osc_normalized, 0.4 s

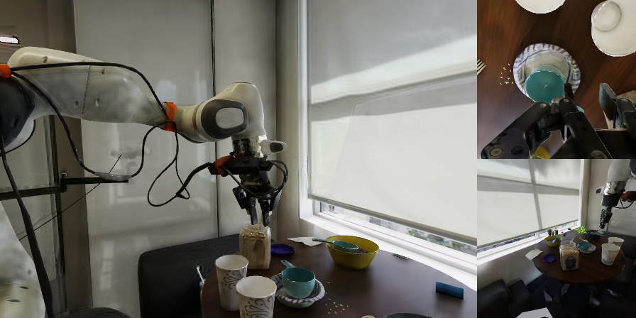R 512 34 224, 14 -1 -99, -46 89 -8, 33. Camera 168 -555 424, 43 90 -6, 90 -43 -1

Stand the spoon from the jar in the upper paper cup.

[0.153, 0.255, 0.005, -0.040, 0.064, 0.309, 0.24]
